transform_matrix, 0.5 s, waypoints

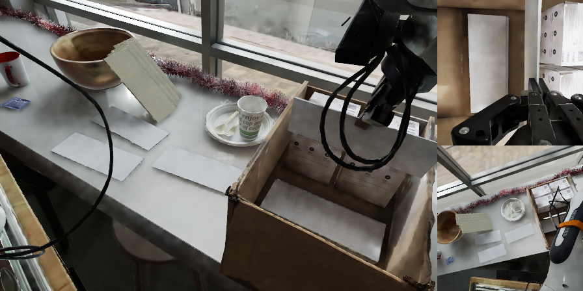R 603 -425 294, 16 26 -95, 93 28 23, 4. Camera 134 -542 603, 52 53 -68, 73 -69 2
matrix: -0.330 0.931 0.158 0.603 0.923 0.284 0.260 -0.425 0.197 0.232 -0.953 0.294; gripper: 0.004

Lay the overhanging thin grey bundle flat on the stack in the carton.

matrix: -0.318 0.932 0.173 0.600 0.929 0.270 0.253 -0.420 0.189 0.241 -0.952 0.186; gripper: 0.000
